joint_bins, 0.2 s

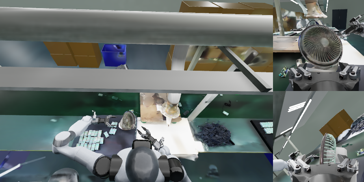R joints -98 55 19 133 58 -6 -21, 332 -18 119, 69 72 6, 59 -51 -63, 89. L joints 154 20 -83 -76 -84 -37 70, 427 226 58, 7 -98 -20, -100 -7 1, 88. Camera -62 37 1155, 64 -2 -77, 0 -100 2

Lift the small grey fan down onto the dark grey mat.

128 128 128 128 128 127 128 254 128 127 128 128 128 128 128 255
